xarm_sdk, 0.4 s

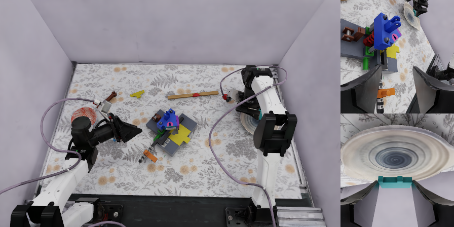R 440 -379 69, -10 -24 -97, 92 -39 0, 52. L 300 154 187, 57 -80 -18, -49 -51 71, 51. Camera -5 10 909, 46 2 -89, 2 -100 0
right.set_servo_cartesian([440.2, -379.4, 68.8, 179.8, 15.2, 67.0])
right.set_gripper_position(472)
left.set_servo_cartesian([299.9, 153.6, 187.5, 104.3, -42.9, 25.2])
left.set_gripper_position(466)

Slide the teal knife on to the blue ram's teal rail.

right.set_servo_cartesian([435.1, -321.5, 115.9, 171.5, 13.5, 63.8])
right.set_gripper_position(92)
left.set_servo_cartesian([299.8, 153.5, 187.5, 104.3, -42.9, 25.2])
left.set_gripper_position(470)
